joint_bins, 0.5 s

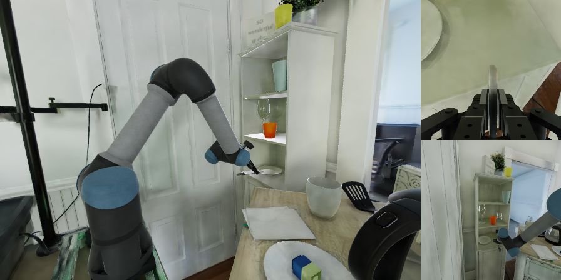R joints -169 -50 106 -179 -114 32, 676 172 82, 56 -29 -77, -46 -89 0, 8. Camera 7 -458 434, 51 84 -18, 85 -53 -4

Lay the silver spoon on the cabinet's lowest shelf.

128 128 128 127 128 128 0
